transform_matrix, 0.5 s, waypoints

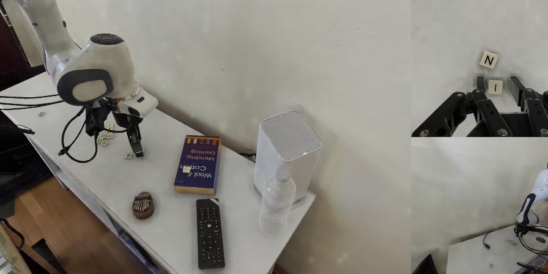R 448 -73 13, -2 1 -100, 52 85 0, 36. Camera 181 -616 595, 52 50 -70, 66 -75 -5
matrix: -0.853 0.521 -0.018 0.448 0.521 0.854 0.012 -0.073 0.021 0.001 -1.000 0.013; gripper: 0.036

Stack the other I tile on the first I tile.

matrix: -0.837 0.547 0.001 0.450 0.547 0.837 0.005 -0.077 0.002 0.005 -1.000 0.013
